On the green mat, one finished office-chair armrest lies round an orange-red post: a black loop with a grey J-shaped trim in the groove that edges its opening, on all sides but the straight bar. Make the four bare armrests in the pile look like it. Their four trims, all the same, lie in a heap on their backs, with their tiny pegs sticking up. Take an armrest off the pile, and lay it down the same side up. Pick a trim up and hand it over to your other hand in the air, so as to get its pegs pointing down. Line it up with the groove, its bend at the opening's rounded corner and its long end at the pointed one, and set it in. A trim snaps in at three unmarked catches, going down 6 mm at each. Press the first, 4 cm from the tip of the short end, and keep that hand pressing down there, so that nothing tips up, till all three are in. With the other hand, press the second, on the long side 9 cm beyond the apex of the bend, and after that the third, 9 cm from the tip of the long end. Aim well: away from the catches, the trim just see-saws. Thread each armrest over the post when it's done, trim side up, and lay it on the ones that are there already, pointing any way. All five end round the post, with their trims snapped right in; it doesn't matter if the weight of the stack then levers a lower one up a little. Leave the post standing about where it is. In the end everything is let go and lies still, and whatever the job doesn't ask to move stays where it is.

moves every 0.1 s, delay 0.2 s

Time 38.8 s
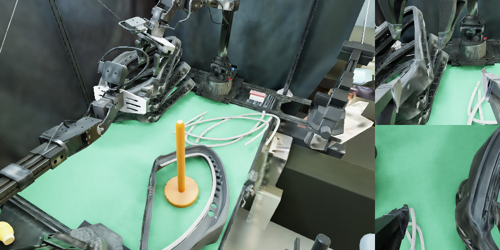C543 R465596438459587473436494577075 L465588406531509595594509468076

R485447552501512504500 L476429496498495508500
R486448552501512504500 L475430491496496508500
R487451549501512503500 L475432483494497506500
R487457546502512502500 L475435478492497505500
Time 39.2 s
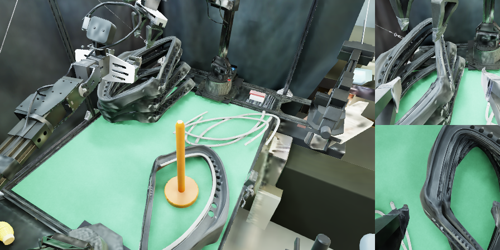C543 R460578456453586481448491585075 L458567405524516596595517473076

R490468534502509502500 L482450479493499504500
R493480522501506502500 L488465483495500503500
R495486513500503501500 L493476488497500502500
R496489510 L495481491498500501500
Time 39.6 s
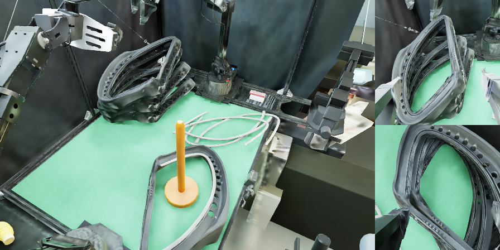C543 R457567468450586487457488589075 L451550398521527594594520473076

R496492510500503501500 L495484493498500501500
R497494508500503501500 L495486495
R498495505 L496487496
R498496504 L497488496500500501500
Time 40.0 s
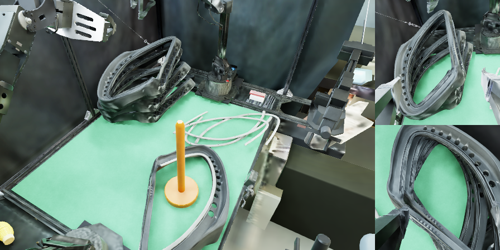C543 R456565470450586488458488590075 L449545395521531593594520472076

R498496504 L497488496
R497497505 L497488495499501501500
R498496505 L497490497
R498498503 L498492498
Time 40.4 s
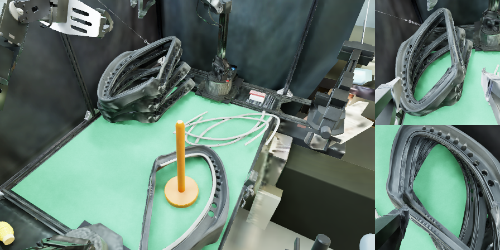C543 R456564471450586489458488590075 L449543393521533592594520471076

R499497502 L499494500
R498498502 L499494501
R498497502 L499494501
R498498503 L499494501
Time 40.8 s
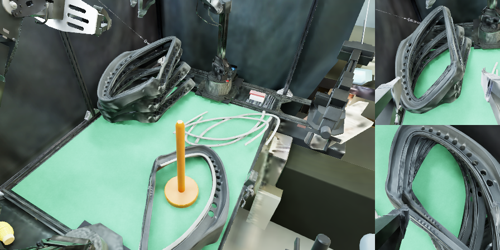C543 R456564471450586489459488590075 L449543392521534592594520471076

R499499502 L499496500
L500498500
L500498500
L499498500
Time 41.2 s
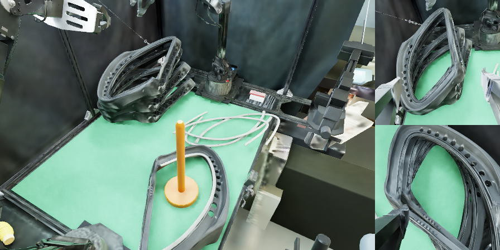C543 R456564472450586489459488591075 L448542392521533592594520471076

hold
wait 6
R500505504501500499500
R499510509502501498500
R497518518504501495500
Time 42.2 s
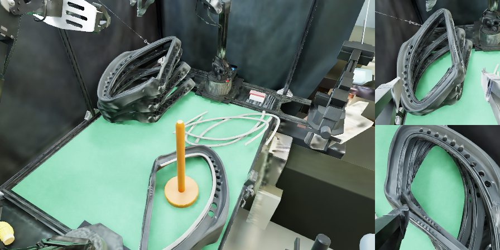C543 R455565472450586490459487590075 L448541393521533592594520471076

R495525525505502493500
R496520522504502494500
R497521523504502494500
R497524524505501493500
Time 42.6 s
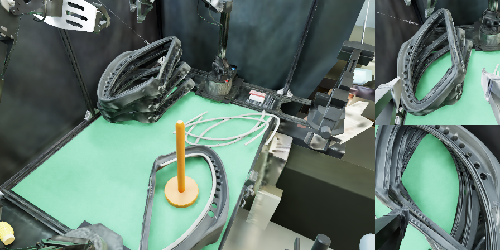C543 R454572478456590495460485591075 L448541393521533592594520471076

R495529528506502492500
R496520520504501495500
R497519521504501495500
R497523524505501493500
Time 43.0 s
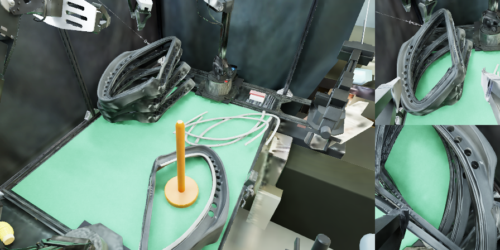C543 R452582486465594502459483590075 L448541393521533592594520471076

R496528528505502492500
R496521521504502494500
R496522520504501494500
R495526522505501492500
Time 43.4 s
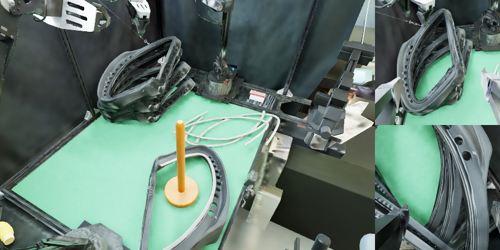C543 R451590494472596507459481589075 L448541393521533592594520471076

R493532528506502491500
R495523522504502493500
R495523520504501494500
R495524519504501494500
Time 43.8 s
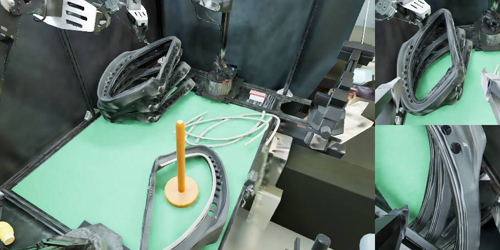C543 R449598501480597513459480589075 L448541393521533592594520471076

R495526520504501493500
R496521518503501494500
R498518515502501496500
R498515511502501497500
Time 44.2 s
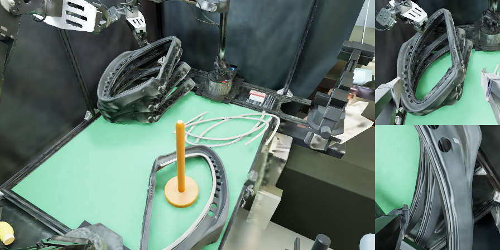C543 R447606507487598517457479588075 L448541393521533592594520471076

R498513509502501497500
R498511508501500497500
R499510508
R499509508501501498500
